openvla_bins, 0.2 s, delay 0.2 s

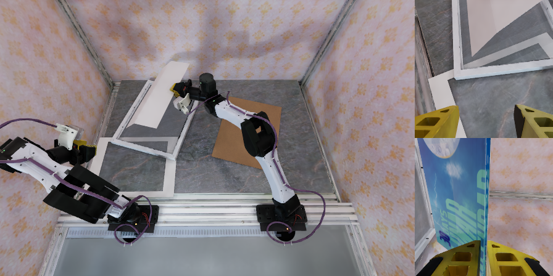R -159 -220 863, -96 -21 21, -7 -51 -86, 2. L -445 29 711, 30 -27 92, 92 35 -20, 45. Camera 852, 0 -49 -87

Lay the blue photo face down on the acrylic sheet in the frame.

128 133 137 126 127 129 0 128 128 128 128 128 128 128
